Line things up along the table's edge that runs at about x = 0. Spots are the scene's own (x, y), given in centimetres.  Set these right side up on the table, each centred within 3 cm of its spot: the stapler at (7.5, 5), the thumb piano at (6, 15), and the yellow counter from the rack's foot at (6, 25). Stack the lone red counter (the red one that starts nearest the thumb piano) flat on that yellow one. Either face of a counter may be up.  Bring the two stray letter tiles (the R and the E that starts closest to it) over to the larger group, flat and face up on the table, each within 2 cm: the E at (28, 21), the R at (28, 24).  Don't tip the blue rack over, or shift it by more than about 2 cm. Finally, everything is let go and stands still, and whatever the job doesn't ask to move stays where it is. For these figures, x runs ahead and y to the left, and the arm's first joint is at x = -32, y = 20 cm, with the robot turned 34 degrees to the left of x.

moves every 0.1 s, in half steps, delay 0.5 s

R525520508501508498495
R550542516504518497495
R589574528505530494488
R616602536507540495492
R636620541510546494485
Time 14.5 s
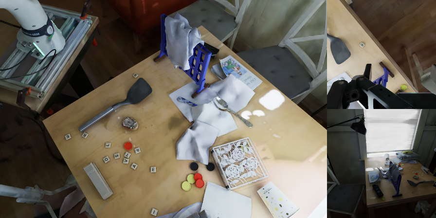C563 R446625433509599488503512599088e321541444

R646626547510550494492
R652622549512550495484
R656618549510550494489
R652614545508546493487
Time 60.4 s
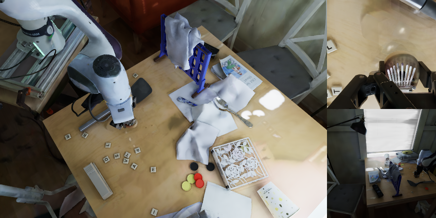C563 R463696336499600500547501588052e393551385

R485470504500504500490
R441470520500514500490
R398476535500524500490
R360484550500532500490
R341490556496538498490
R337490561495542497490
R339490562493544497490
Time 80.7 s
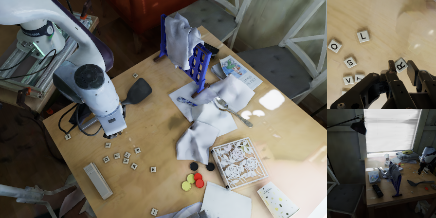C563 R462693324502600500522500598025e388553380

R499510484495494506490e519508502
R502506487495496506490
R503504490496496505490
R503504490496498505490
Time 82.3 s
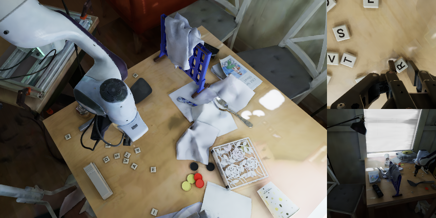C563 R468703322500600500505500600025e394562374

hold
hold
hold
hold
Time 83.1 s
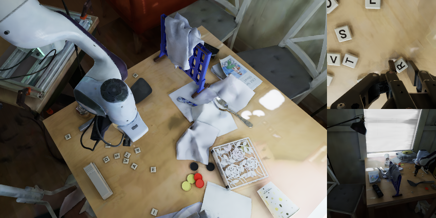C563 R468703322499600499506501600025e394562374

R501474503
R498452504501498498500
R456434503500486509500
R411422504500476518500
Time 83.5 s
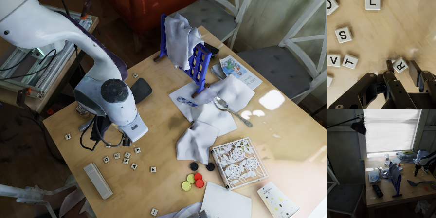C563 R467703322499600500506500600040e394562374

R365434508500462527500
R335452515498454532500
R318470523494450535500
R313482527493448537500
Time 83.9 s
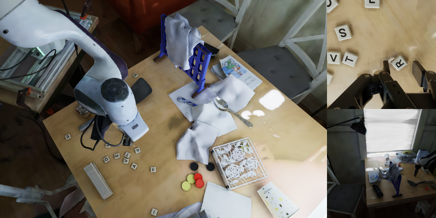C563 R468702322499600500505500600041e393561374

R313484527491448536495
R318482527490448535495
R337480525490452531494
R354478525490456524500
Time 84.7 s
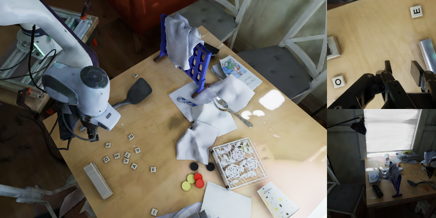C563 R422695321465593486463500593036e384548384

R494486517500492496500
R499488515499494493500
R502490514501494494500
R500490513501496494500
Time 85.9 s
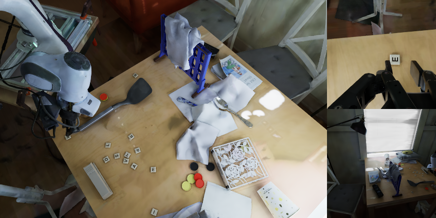C563 R406692324461589476447500585035e381542391

R503504499
R503504499
R503504499
R503504499
R503504499
R503504499
R503504499
R504502497
R504502497
R502502496
R502502496
hold
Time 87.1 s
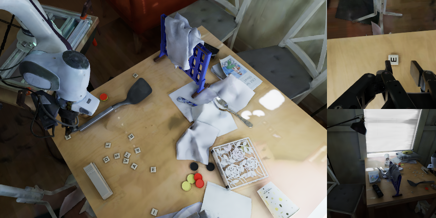C563 R406692325461589476447500585035e381541392

hold
hold
hold
hold
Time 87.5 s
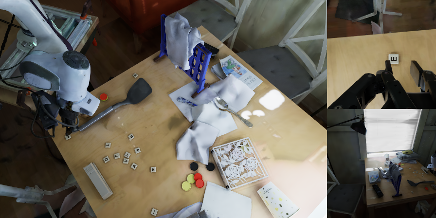C563 R406692325461589476447500585035e381541392

hold
R491512496
R486524489
R481534484
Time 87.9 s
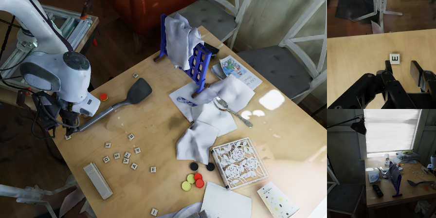C563 R406693324461589476447500585035e381542391

R481542480
R485540480
R494536481
R498530486495500497500
R502524487493500497500
R503518488494500495500
R503514490494498495500
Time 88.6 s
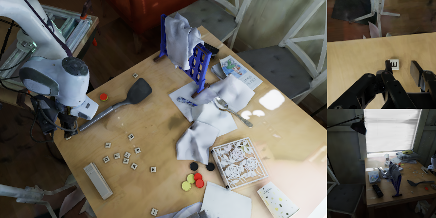C563 R403696323460589478448498585035e381544388

R503512490495498496500
R502510492495498497500
R503510493495500497500
R503510493495500496500
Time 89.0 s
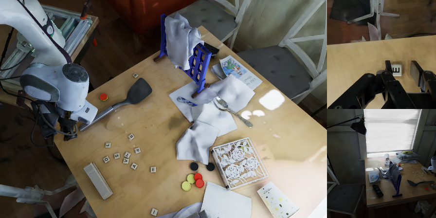C563 R401700322459589478448497585035e381546385

R503510493495500496500
R505510494493498497500
R505510494493498497500
R506510496495498496500
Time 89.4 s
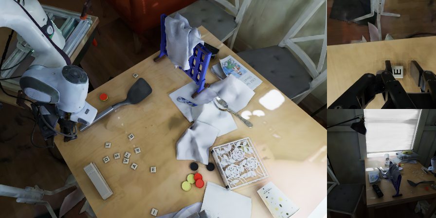C563 R401701321459589478448497585035e381547384

R506508496495500496500
R505506494495500496500
R505504494495500496500
R504504495495500496500
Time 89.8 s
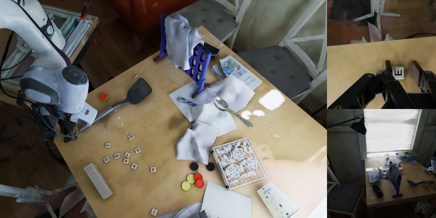C563 R401702321459589478448497585035e382548383

R504504497
hold
hold
hold
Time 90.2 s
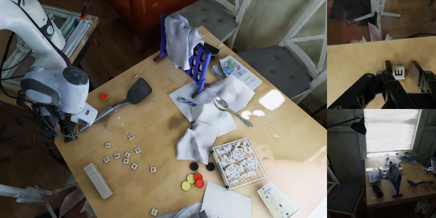C563 R401703321459589478448497585035e382548383

R498502504
R498502504
R498502504500500500465
R498502504500500500465
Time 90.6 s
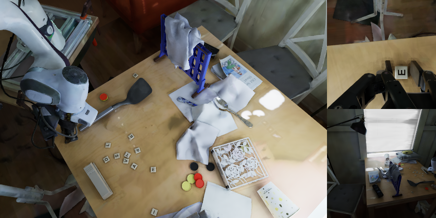C563 R402703320461589476448500585035e382548383

R497502505500500500467
R497504505502500501476
R498498508502500501482
R498498508502500501482
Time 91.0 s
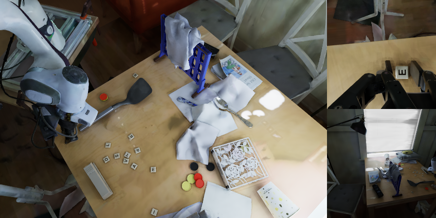C563 R402703320461589476448500585034e382548383

R498498508502500501482
R498498508
R498498508
R498498508
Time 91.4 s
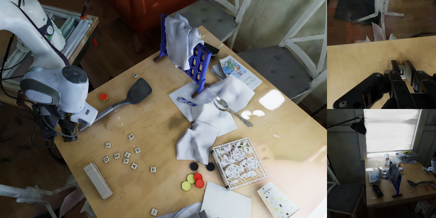C563 R402703320461589475447500585018e382548383

R498498508
R505480512
R513462515
R517452515
R519440516
R509444513
R498452513
R489462513
R488468512502500505490
R488470510
R492472507
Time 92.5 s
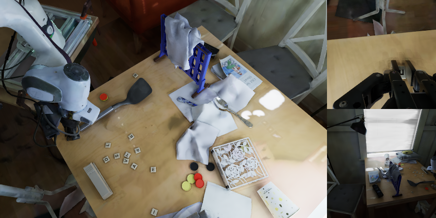C563 R405701321463590476448501585018e382547384

R493478505
R496488503
R497498501
R498504499
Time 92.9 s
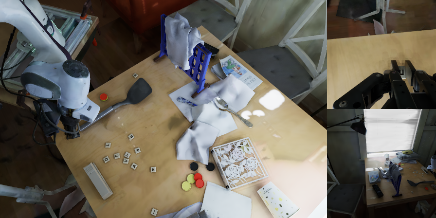C563 R406698321463589476447501585018e381545386

R501506498
R504506497
R504506497
R505506498
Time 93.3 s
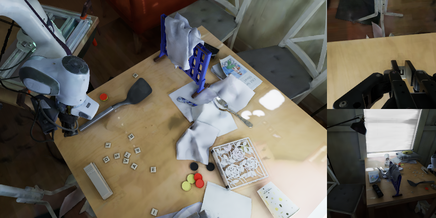C563 R405694322461589476447500585018e381543389

R504506497
R518494495
R532482493
R582482487500496500490
R623484480499492502490
R660490473499490502490
R680502472499490502490
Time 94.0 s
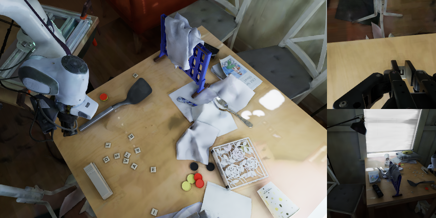C563 R404694323461589476447500585018e381543389

R686514470501490503490
R683522467501490503490
R663540466501492503490
R646554464501494503490
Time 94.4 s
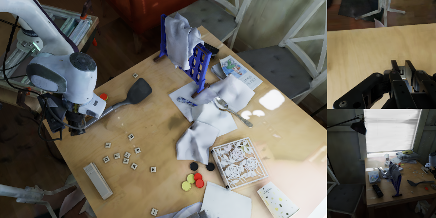C563 R418691322463589474445501583018e384544389

R602568469
R564576473
R531564477
R513548477
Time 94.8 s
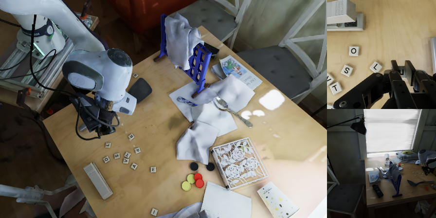C563 R442689320464589472440501580018e392550386

R507530477
R506520478
R507514481
R504514482494498504490
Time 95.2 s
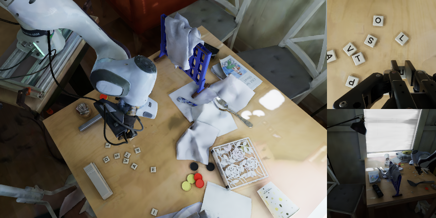C563 R457696319465589472438500579018e400559381

R504514482494498504490
R504514482494498504490
R504514482494498504490
R504514482494498504490
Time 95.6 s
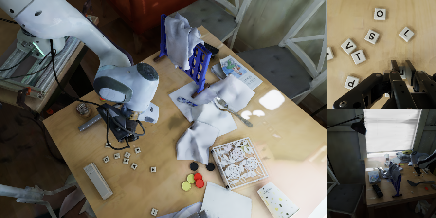C563 R457700318465590474439499579018e402563378

R504512482494498504490
R505510485
R503508488
R502504492
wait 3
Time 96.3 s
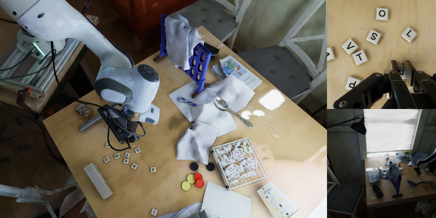C563 R458702317464589473438499578018e403564378

hold
hold
hold
hold
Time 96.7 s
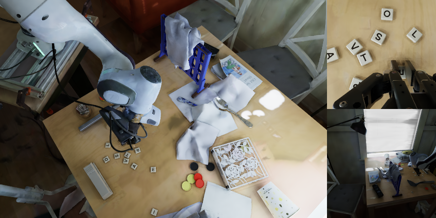C563 R458702316464589471438500578018e404565378

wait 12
R498500504501500498516
R498500504501500498516
R498500504501500498516
R499498502501500498509
R502472501
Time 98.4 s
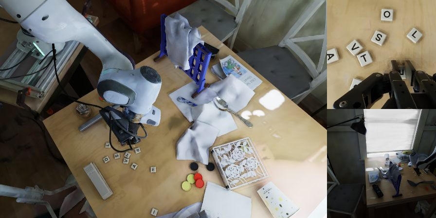C563 R458702316463589471438500579018e404565377

R502444501501502498500
R495410487503520495500
R488380474506536492500
R479384456509558486506
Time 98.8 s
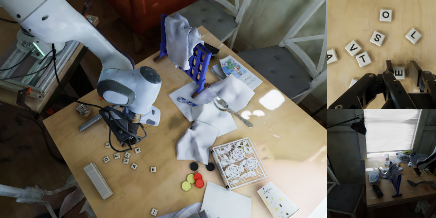C563 R458703316463588471438500579033e404565378

R477402442510572480506
R475436432510582476509
R477464429509590473500
R479482423505598471508
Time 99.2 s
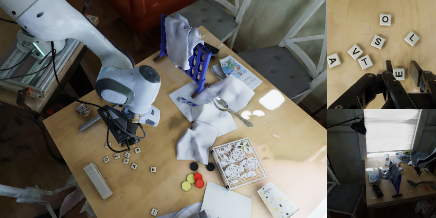C563 R457698315463589473443500582034e402563378

R483496416503604470500
R485504408498610468508
R485506402495614469500
R489504404491608469507e487532472
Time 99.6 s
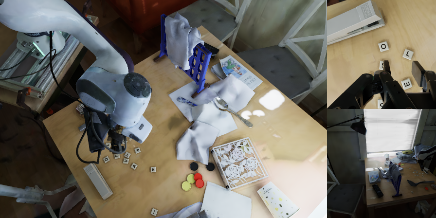C563 R450684305465593491481502598044e395560377

R495502404485602471500e493524479
R503500421486582478500
R509498435486566482500
R519496456491540487500
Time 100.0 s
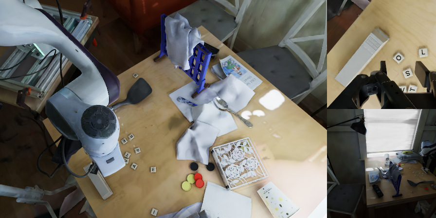C563 R443683293478597506535502594053e390562372

R523496471494522490500
R523496480497512492500
R522496482496506494500
R522496482496504494500
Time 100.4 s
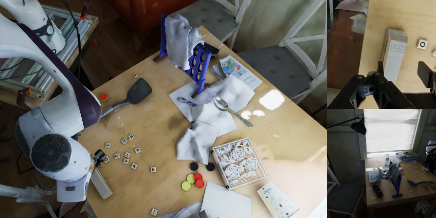C563 R438684282491599507573502568056e387565369

R522496482498502495500
R518496486
R512498490
R507500495
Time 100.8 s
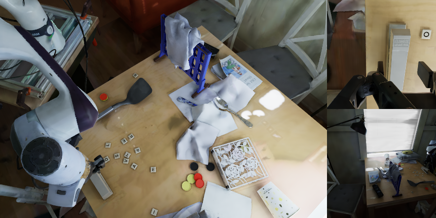C563 R438684281493600506579502562056e387565369

hold
hold
R496500503
R496498503
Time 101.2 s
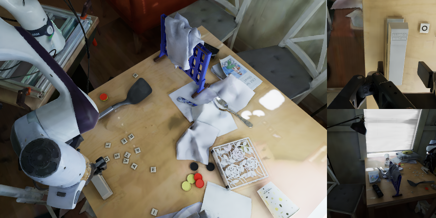C563 R441683279496600505580501560056e387566369

R496498503
R496498503
R496498503
R498498504
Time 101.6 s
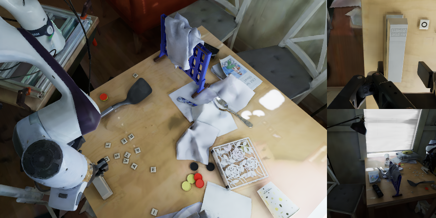C563 R442683278496600504580501560056e388566369

R498498504
R498498504
R498498504
hold
